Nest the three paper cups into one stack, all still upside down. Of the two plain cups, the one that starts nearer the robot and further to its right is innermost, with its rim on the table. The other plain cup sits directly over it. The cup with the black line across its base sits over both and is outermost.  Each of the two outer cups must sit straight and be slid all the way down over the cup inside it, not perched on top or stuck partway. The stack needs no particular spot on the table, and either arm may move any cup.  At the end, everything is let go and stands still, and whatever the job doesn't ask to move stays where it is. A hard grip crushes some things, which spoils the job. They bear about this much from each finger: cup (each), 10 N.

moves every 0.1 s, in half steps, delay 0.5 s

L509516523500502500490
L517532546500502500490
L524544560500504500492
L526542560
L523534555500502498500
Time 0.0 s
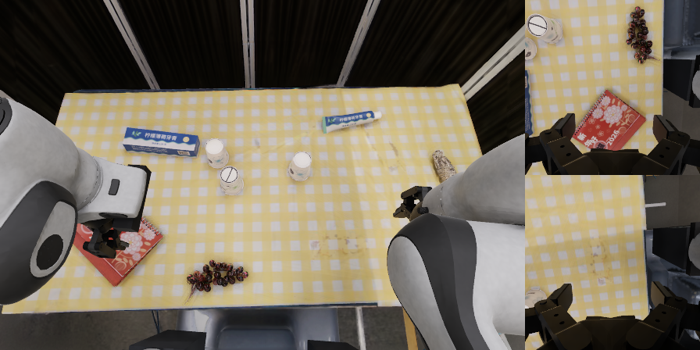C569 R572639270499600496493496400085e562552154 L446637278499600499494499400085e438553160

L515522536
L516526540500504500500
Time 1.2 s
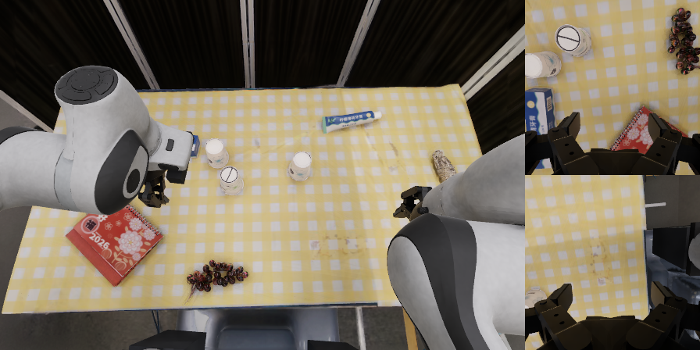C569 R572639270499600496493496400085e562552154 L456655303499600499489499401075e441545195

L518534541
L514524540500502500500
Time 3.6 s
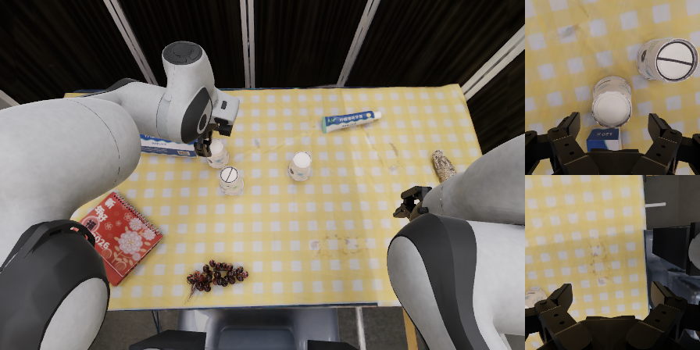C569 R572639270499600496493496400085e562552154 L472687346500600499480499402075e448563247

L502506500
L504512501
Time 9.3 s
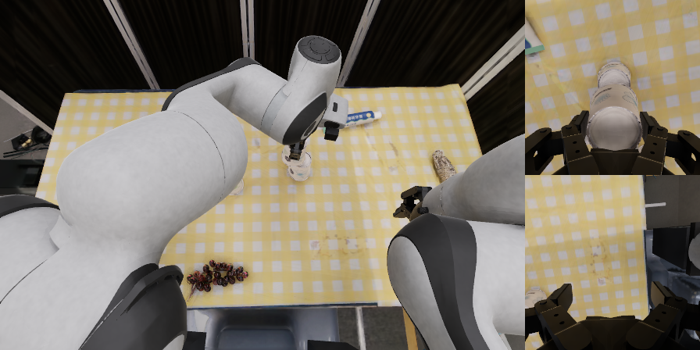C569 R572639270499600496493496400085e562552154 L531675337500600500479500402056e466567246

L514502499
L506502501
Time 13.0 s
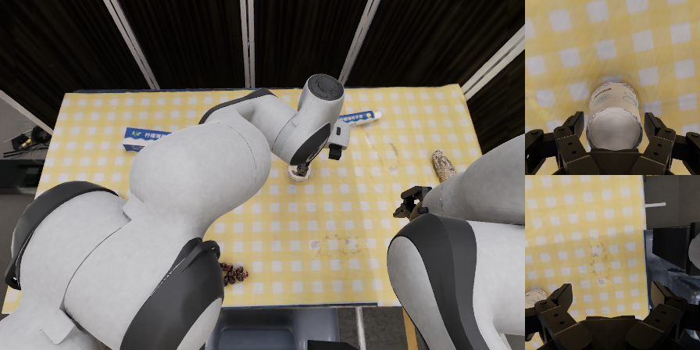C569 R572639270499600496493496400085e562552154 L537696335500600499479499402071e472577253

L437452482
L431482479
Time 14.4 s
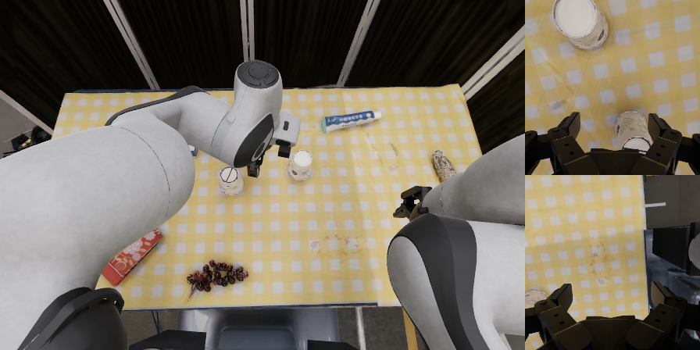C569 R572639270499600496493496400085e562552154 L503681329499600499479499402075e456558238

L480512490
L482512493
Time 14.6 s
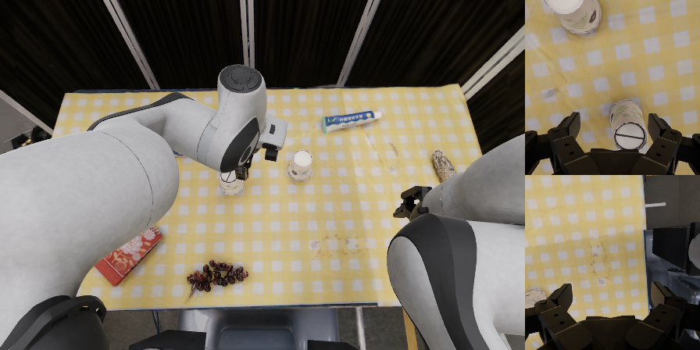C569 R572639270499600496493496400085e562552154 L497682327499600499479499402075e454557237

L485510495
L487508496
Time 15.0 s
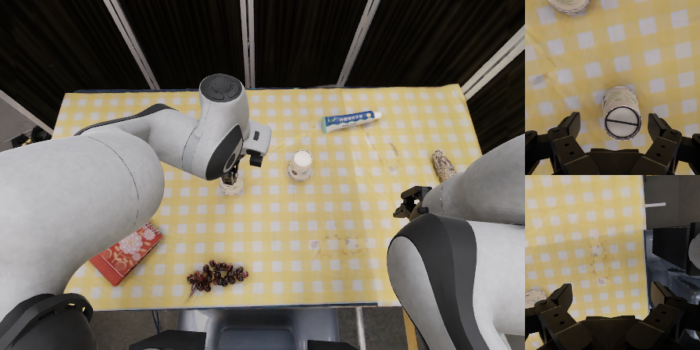C569 R572639270499600496493496400085e562552154 L490686326500600499479499402075e452556236

L489506496
L491504496
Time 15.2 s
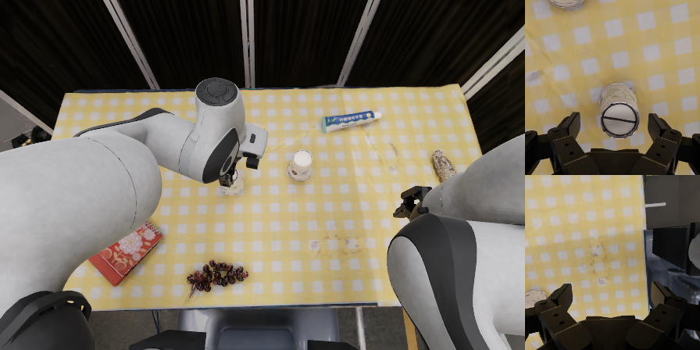C569 R572639270499600496493496400085e562552154 L488687325500600499479499402075e452556236

L497502496
hold
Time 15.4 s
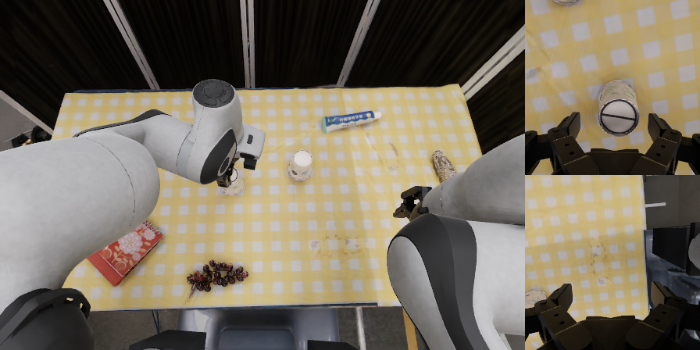C569 R572639270499600496493496400085e562552154 L486688325500600499479499402075e452556236

hold
hold
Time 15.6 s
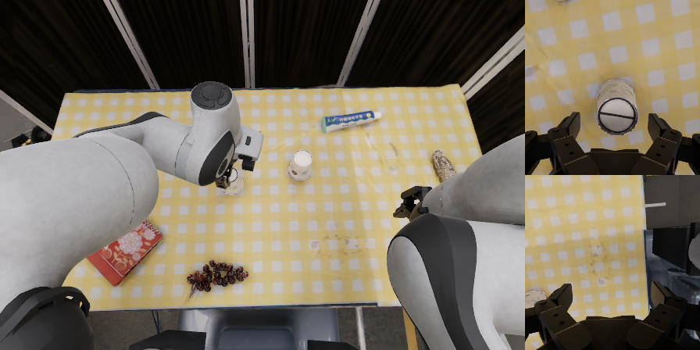C569 R572639270499600496493496400085e562552154 L485689325500600499479499402075e451556237

L501504496
L501510496
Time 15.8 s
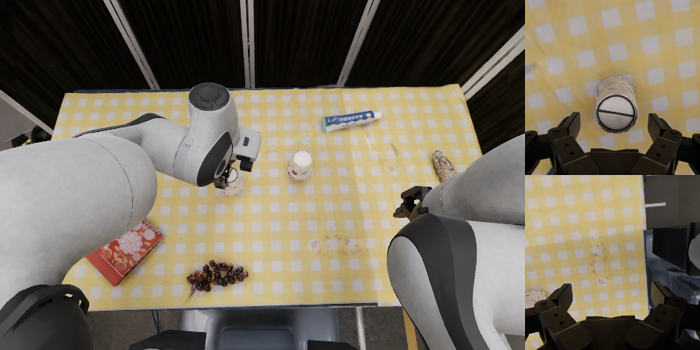C569 R572639270499600496493496400085e562552154 L485689325500600499479499402075e451556237

L503512495
L502514498
L500512498
L500512498
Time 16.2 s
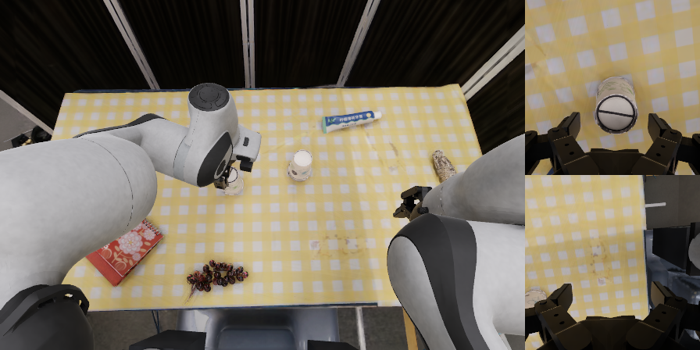C569 R572639270499600496493496400085e562552154 L485690325500600499479499402075e451556237

L500512500500500500481
L498512500500500500481
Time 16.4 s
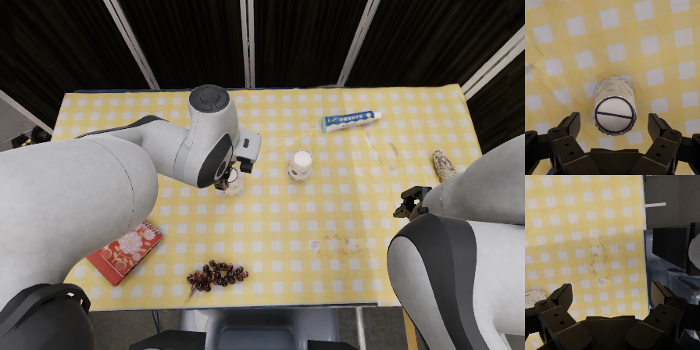C569 R572639270499600496493496400085e562552154 L485691324500600499479499402075e451556237

L498512500500500502484
L498512500500500502493
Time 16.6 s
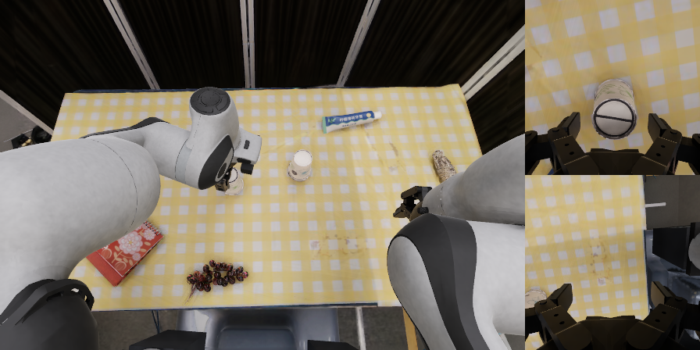C569 R572639270499600496493496400085e562552154 L485692324500600499479499402075e452557238

L500514502
L500512502
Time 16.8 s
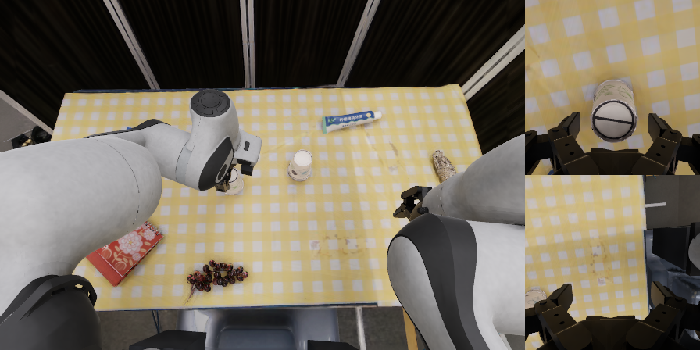C569 R572639270499600496493496400085e562552154 L485693324500600499479499402075e452557238

L498512502
L498510500
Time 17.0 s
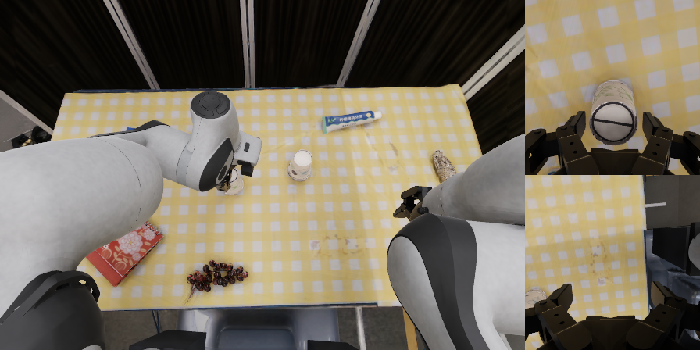C569 R572639270499600496493496400085e562552154 L485695324500600499479499402060e452558239

L498512500
L498512500
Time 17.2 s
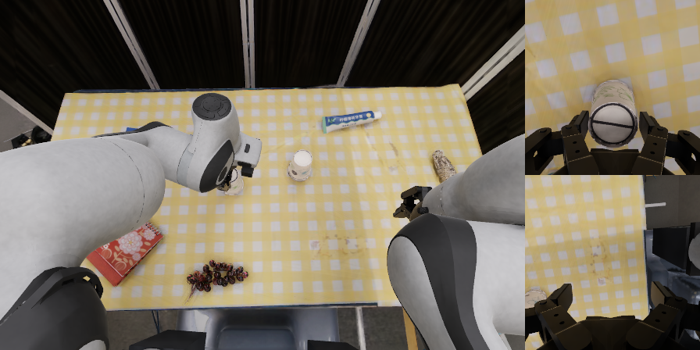C569 R572639270499600496493496400085e562552154 L485696324500600499479499402056e452558240

L498512500
L498512500
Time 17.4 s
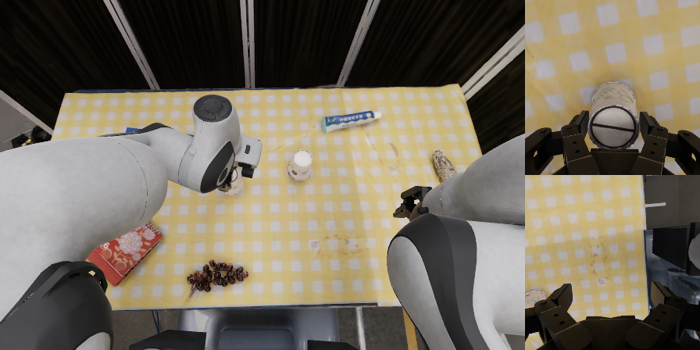C569 R572639270499600496493496400085e562552154 L485697324500600499479499402056e452559241

L498516500
L500500500
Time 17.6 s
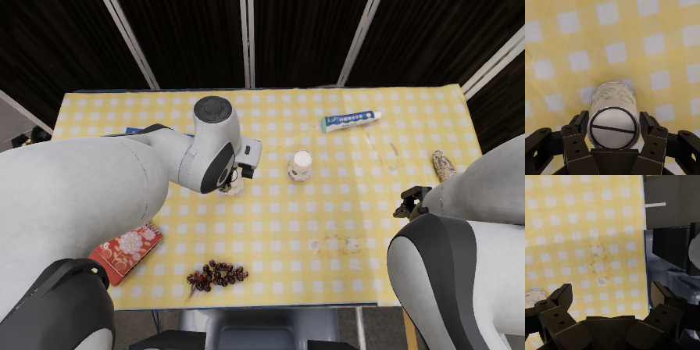C569 R572639270499600496493496400085e562552154 L485698324500600499479499402056e453559242

L500500500
hold
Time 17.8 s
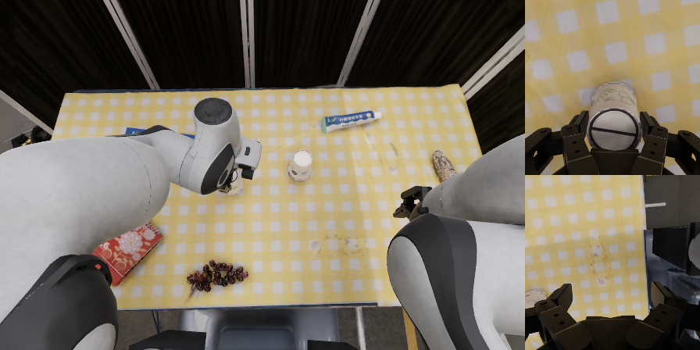C569 R572639270499600496493496400085e562552154 L485699324500600499479499402056e453560242

hold
hold
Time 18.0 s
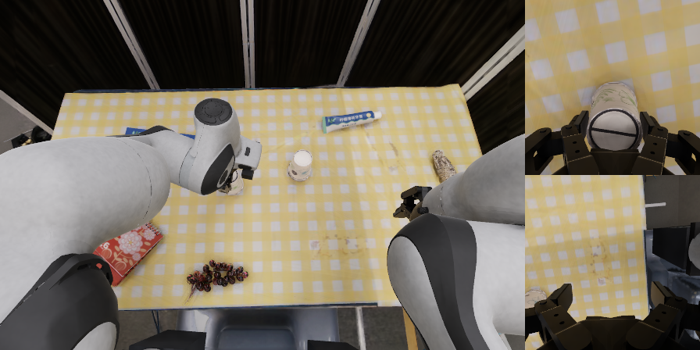C569 R572639270499600496493496400085e562552154 L485700324500600499479499402057e453560242

L498470500
L498442500
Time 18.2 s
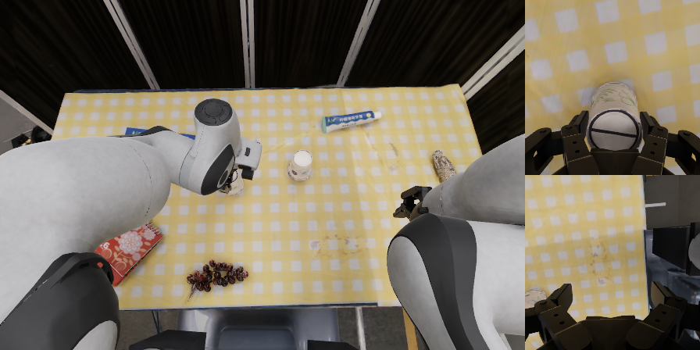C569 R572639270499600496493496400085e562552154 L485700324500600499479499402057e453560242

L502402498
L505388497
L533396502
L555410510
L574454514
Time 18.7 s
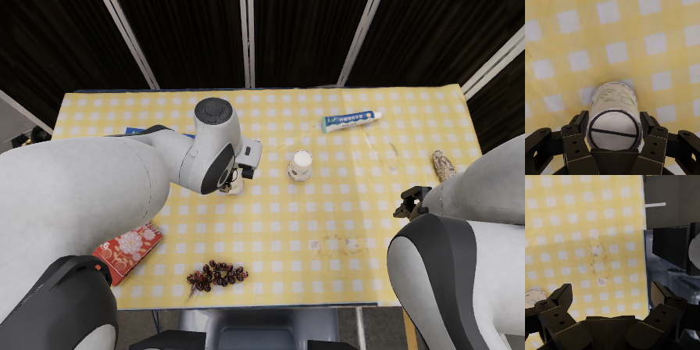C569 R572639270499600496493496400085e562552154 L485697324500600499479499402057e452559241

L570482515
L564500516
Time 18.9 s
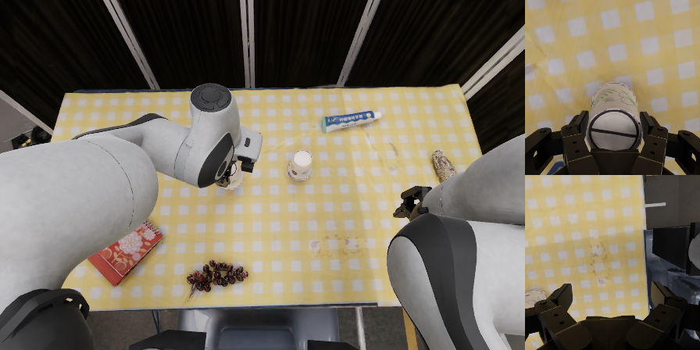C569 R572639270499600496493496400085e562552154 L485686324499600500479500402057e451555235

L541496512
L545494510
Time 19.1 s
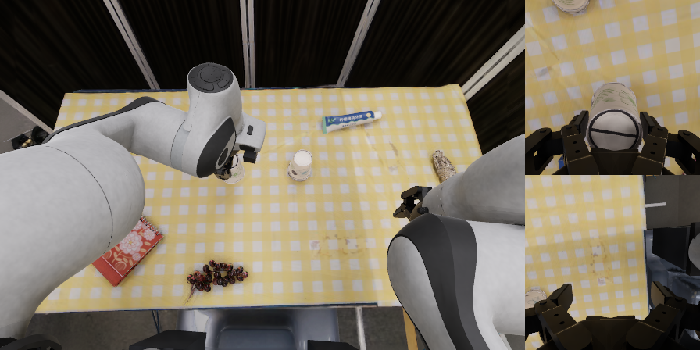C569 R572639270499600496493496400085e562552154 L489675325499600500479500402057e451552230

L553500512
L573506516
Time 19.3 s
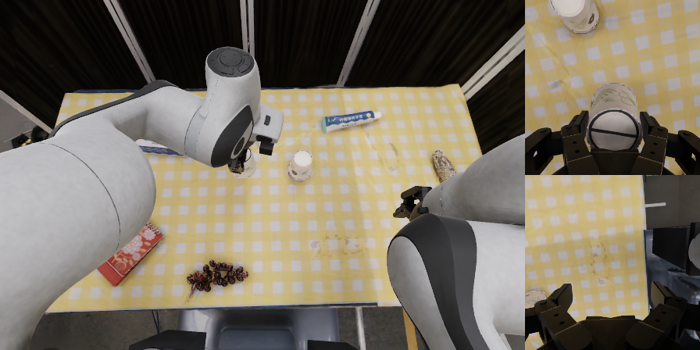C569 R572639270499600496493496400085e562552154 L497670326500600500479500402057e452553230

L549504513
L542500514
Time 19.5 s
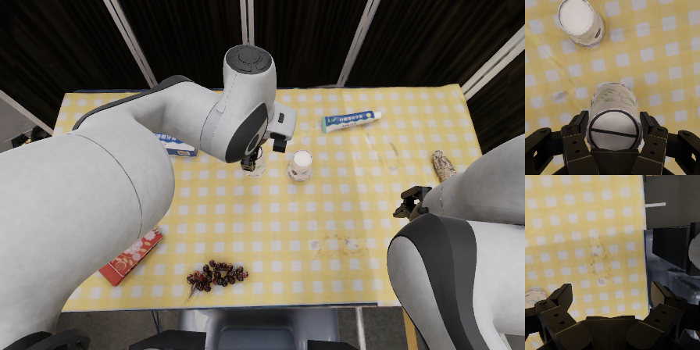C569 R572639270499600496493496400085e562552154 L502671328500600499479499402057e454554233

L548500515
L564504514
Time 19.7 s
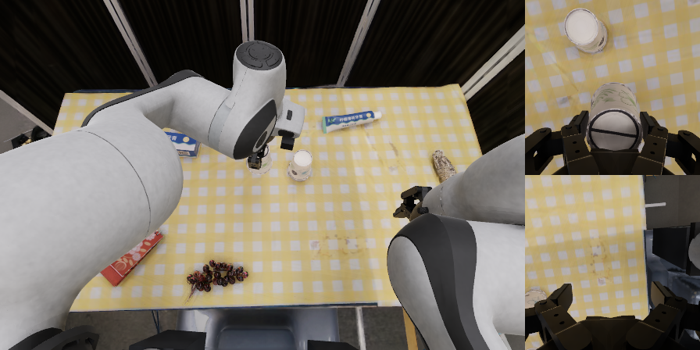C569 R572639270499600496493496400085e562552154 L508670329500600499479499402057e456556234

L553504510
L533500512
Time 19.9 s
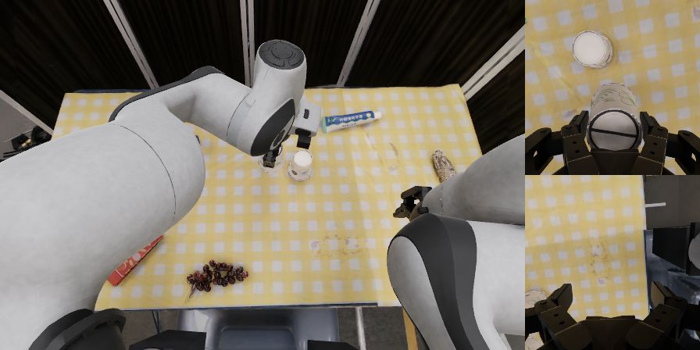C569 R572639270499600496493496400085e562552154 L516671330500600499479499402057e458558237

L524498509
L525500505
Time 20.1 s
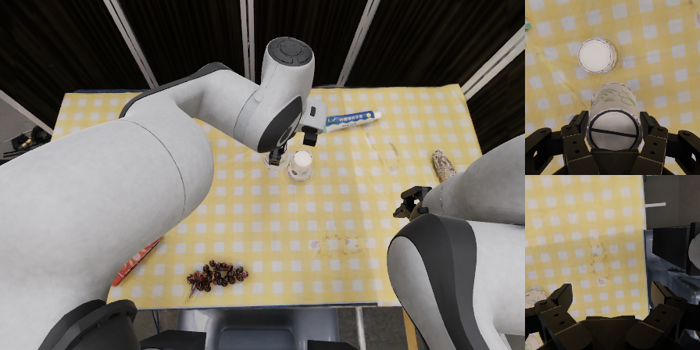C569 R572639270499600496493496400085e562552154 L519671332500600499479499402057e460560239

L523502504
L515500505
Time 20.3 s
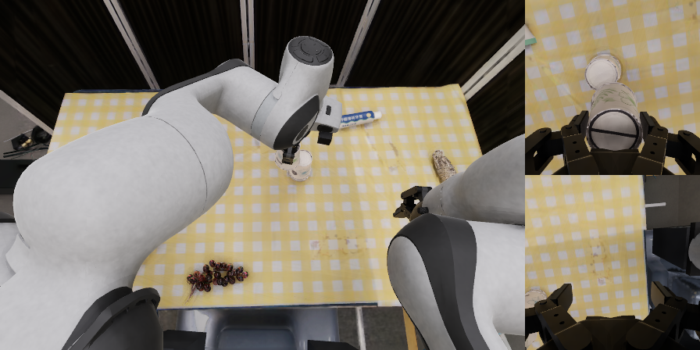C569 R572639270499600496493496400085e562552154 L527672333500600499479499402057e463563242

L513500506
L513500504
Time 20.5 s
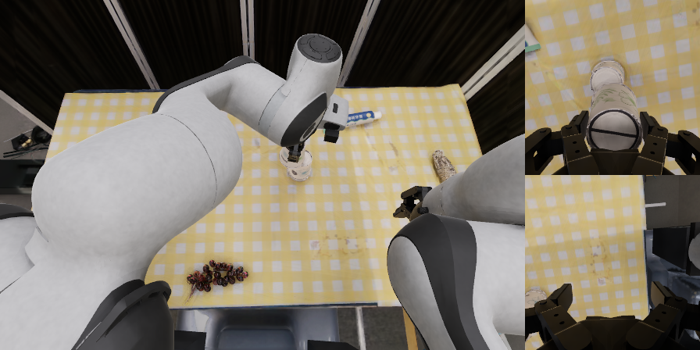C569 R572639270499600496493496400085e562552154 L529671334500600499479499402057e465564243

L515498503
L515498503
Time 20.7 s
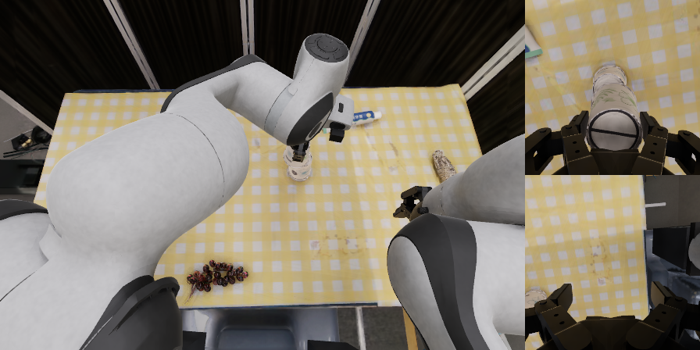C569 R572639270499600496493496400085e562552154 L532672334500600499479499402057e466565244

L509500502
hold
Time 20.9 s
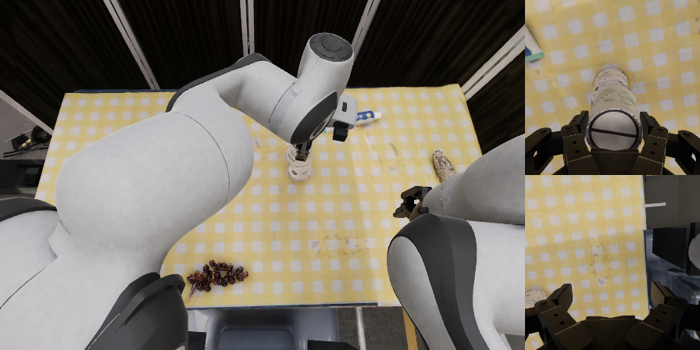C569 R572639270499600496493496400085e562552154 L534672335500600499479499402057e467566245

hold
hold
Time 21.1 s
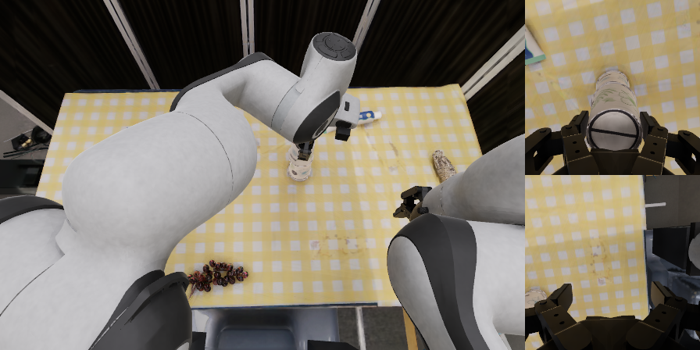C569 R572639270499600496493496400085e562552154 L535672335500600499479499402057e467567246

hold
L500528498
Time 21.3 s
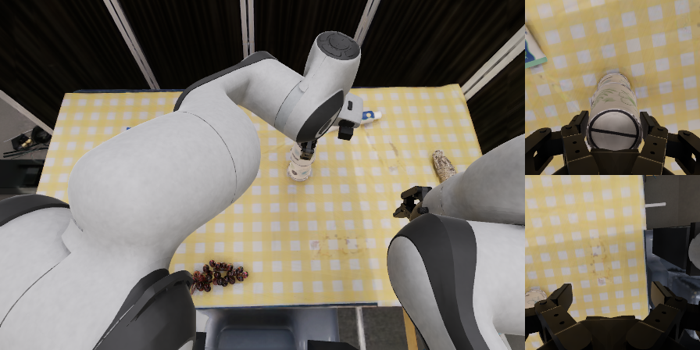C569 R572639270499600496493496400085e562552154 L537672336500600499479499402057e468568246

L500556498
L502554500
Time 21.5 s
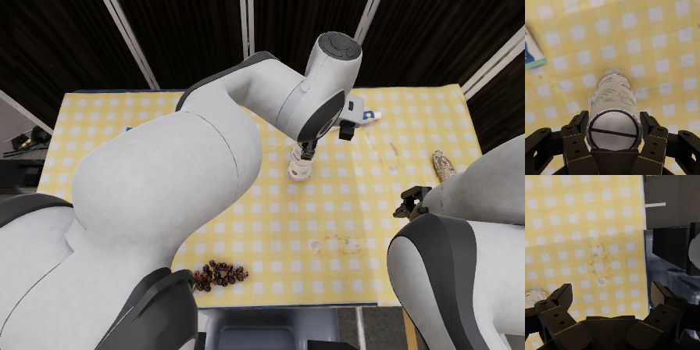C569 R572639270499600496493496400085e562552154 L537672336499600499479499402057e468568246

L500542502
L498530502
L500538500
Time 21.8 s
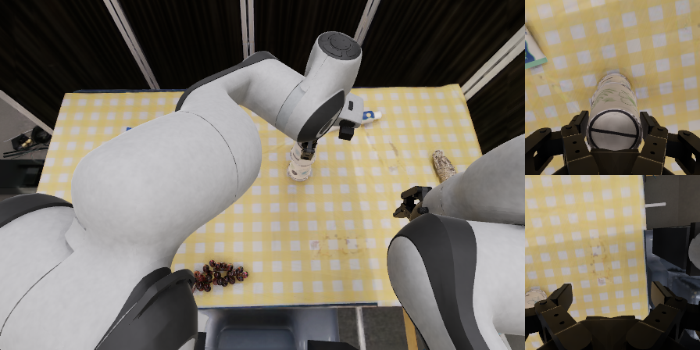C569 R572639270499600496493496400085e562552154 L537673336499600499479499402057e468568247

L502540502
L500520502
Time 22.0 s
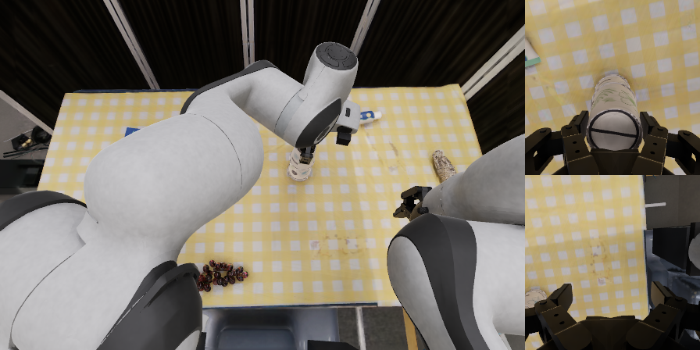C569 R572639270499600496493496400085e562552154 L537679335499600499479499402057e469570248

L498512502
L500514502
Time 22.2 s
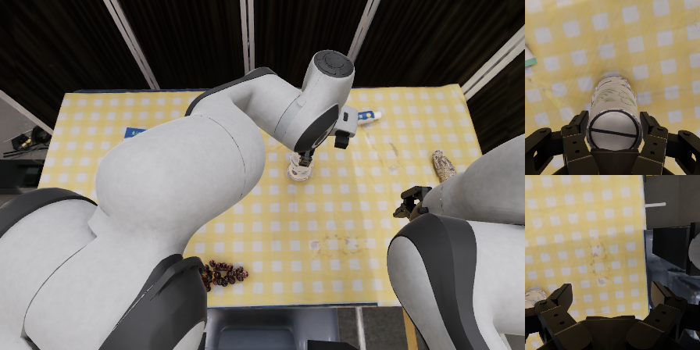C569 R572639270499600496493496400085e562552154 L537682335499600499479499402057e469571249

L500518500
L500518500
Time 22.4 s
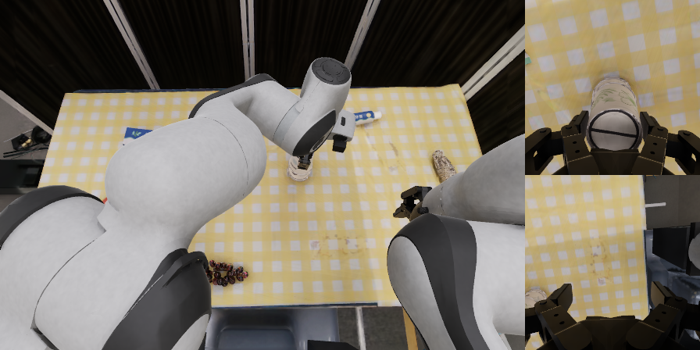C569 R572639270499600496493496400085e562552154 L537687335499600499479499402057e470573250

L500514502
L500516502
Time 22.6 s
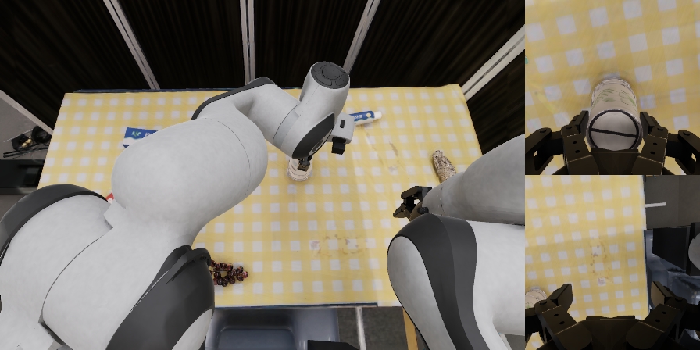C569 R572639270499600496493496400085e562552154 L537689335499600499479499402057e470574251

L500514502
L500508502
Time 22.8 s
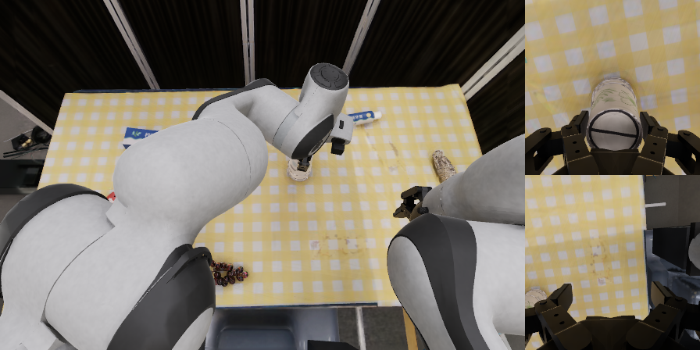C569 R572639270499600496493496400085e562552154 L537690335499600499479499402057e471574251

L500504502
L500504502
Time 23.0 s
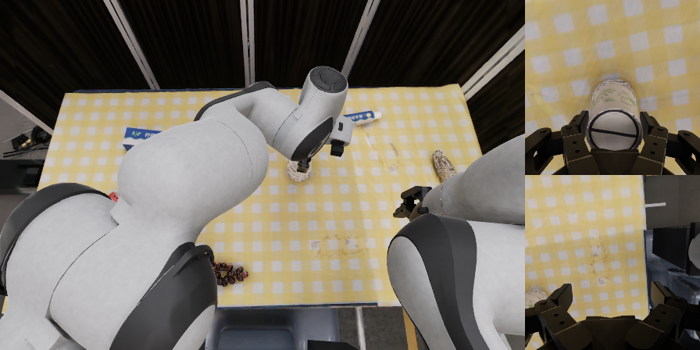C569 R572639270499600496493496400085e562552154 L537692335499600499479499402057e471575252

L500504502
L500504502
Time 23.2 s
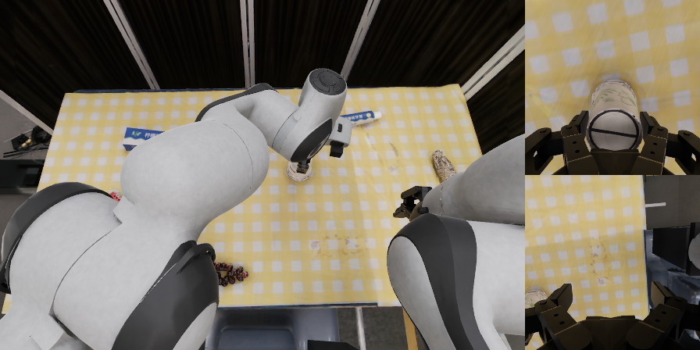C569 R572639270499600496493496400085e562552154 L537693335499600499479499402057e471575252

L500504502
L500504502
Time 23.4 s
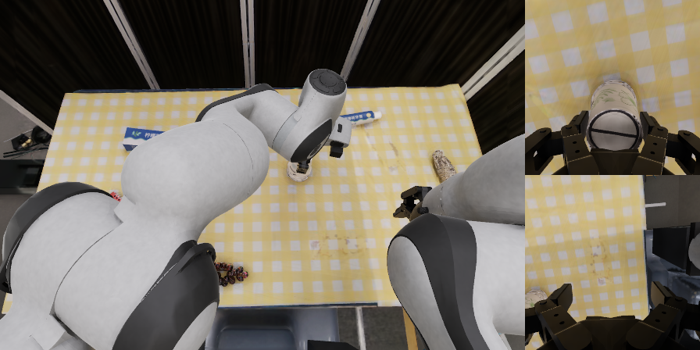C569 R572639270499600496493496400085e562552154 L537693335499600499479499402057e471575252

L500504502
L498502500502500500519
L498498500502500500519
L498494500500500500516
L500488498500500500508
L500472498
L499462496
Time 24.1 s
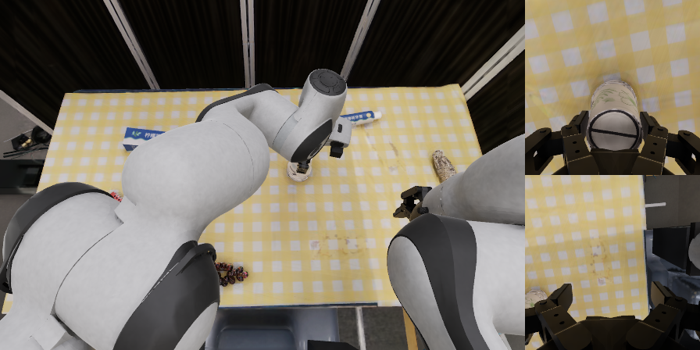C569 R572639270499600496493496400085e562552154 L537693335499600499479499402058e471575252

L499442496
L499432494
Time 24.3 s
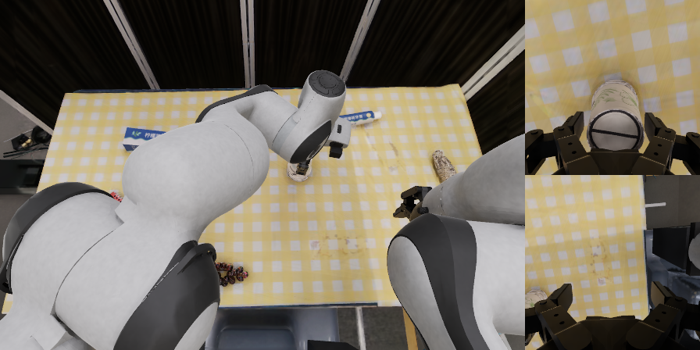C569 R572639270499600496493496400085e562552154 L536694336500600500479500402071e471575252

L499436496
L499444496
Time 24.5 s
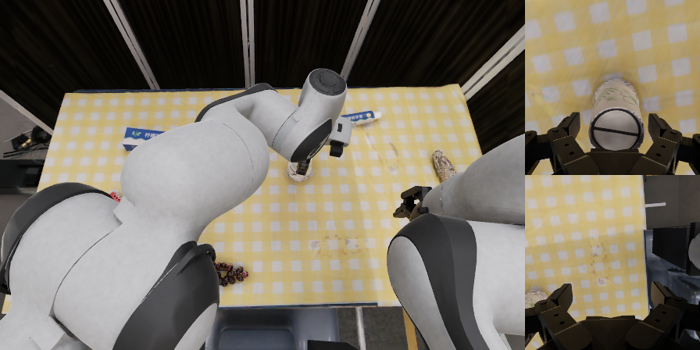C569 R572639270499600496493496400085e562552154 L537692336500600500479500402075e471575252

L499472496
L499490496
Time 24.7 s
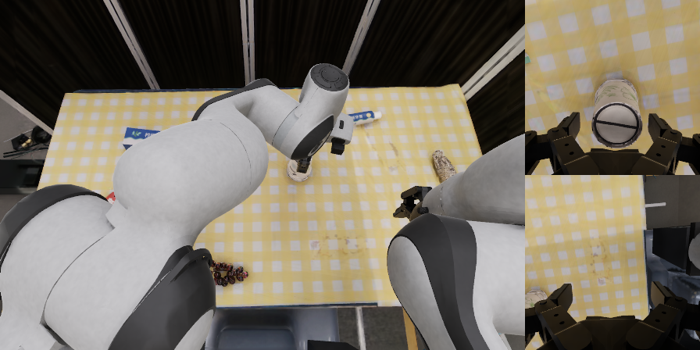C569 R572639270499600496493496400085e562552154 L536688336499600500479500402075e470573250

L499502496
hold
